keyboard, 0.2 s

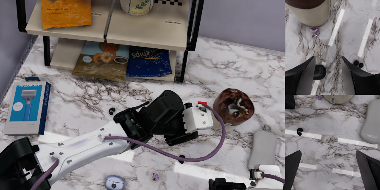R 238 634 25, 4 57 82, 100 0 -5, 104. L 139 690 179, 81 57 10, 12 1 -99, 45. Camera 777, 0 92 39, 100 0 0

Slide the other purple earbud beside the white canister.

L> d14 f3 w18 q1 l2
